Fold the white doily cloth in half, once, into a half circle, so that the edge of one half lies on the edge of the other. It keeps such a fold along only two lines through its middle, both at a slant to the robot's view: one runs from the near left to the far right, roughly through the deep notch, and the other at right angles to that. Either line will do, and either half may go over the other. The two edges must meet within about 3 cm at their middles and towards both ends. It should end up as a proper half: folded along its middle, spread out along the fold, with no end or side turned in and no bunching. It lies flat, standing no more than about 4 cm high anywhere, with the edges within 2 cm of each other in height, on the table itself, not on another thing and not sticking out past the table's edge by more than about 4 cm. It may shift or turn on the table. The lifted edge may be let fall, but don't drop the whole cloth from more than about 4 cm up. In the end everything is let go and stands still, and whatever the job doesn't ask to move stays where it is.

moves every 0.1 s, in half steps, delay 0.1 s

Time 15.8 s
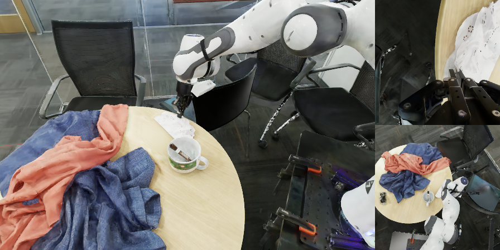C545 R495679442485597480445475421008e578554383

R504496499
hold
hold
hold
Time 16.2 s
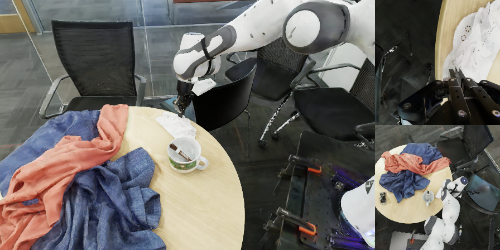C545 R495678442486597480445475420008e578553383

hold
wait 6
R498502501500500500524
R498502501500500500524
R498502501500500500523
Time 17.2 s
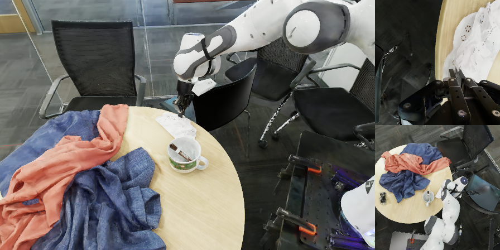C545 R495678442486597480445476420013e578553383

R498502501500500500514
R498502501500500500505
hold
hold
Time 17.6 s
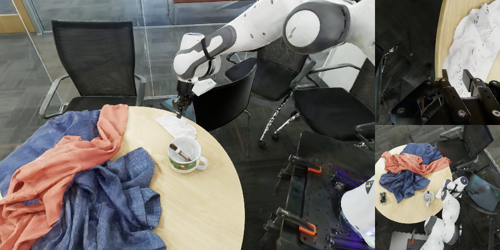C545 R495678442486597480445476420032e578553383

hold
hold
hold
hold
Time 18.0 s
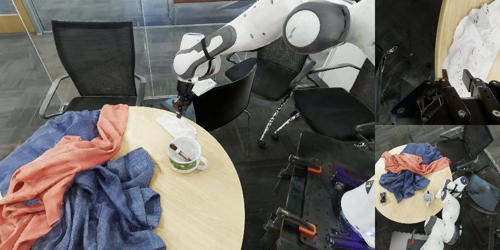C545 R495678442486597480445475420032e578553383

hold
R499486503
R499470503
R499436503500500500513
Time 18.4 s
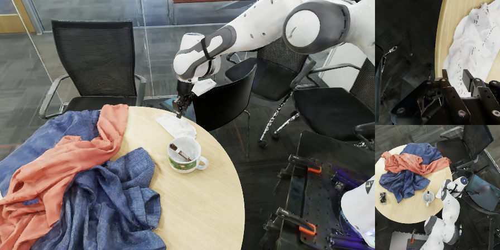C545 R495677442485597480445476420032e578552383

R502404499498500501513
R514368486497500499532
R530344470497500497523
R543332455494502496540
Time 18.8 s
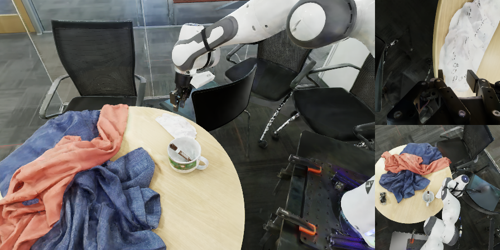C545 R492667444484597482446476419049e579548382

R545374452494502496535
R551376446494504494526
R546420450492504496517
R537450455492504496508
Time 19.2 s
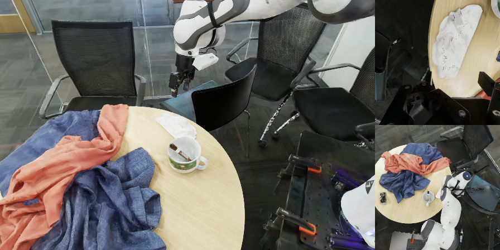C545 R495648442484597483447477418084e583534378

R531474461492504496500
R525488468492506496500
R522490471493506498500
R519488476493506498500
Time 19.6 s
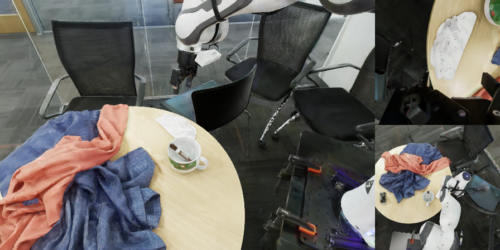C545 R497645440485597482447477418088e585529376

R517486481494504500500
R512486487
R508490493
R502496495
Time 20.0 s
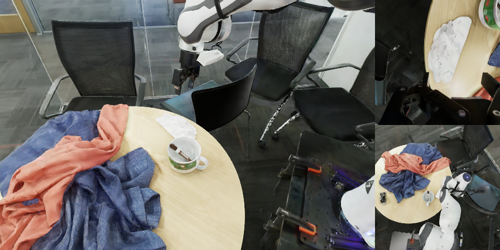C545 R499643438485597480445475420088e586527376

hold
R498504501
R496504501
R495504504
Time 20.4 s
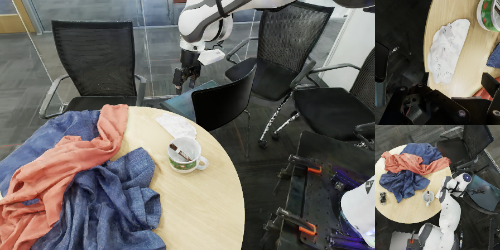C545 R499643437485597480445475421088e586526375

R495504504
R495504504
R495504504
R495504504
R495504504
R495504504
R495504504
R495504504
R495502504
R496502506
R496500506
R497500503
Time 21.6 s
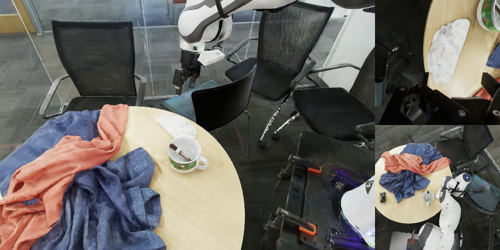C545 R499643437485597479445475420088e586526375

hold
hold
hold
hold
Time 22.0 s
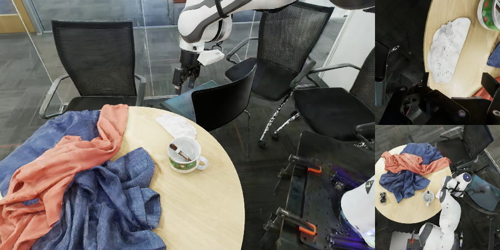C545 R499643437485597480445475420088e586527375

done
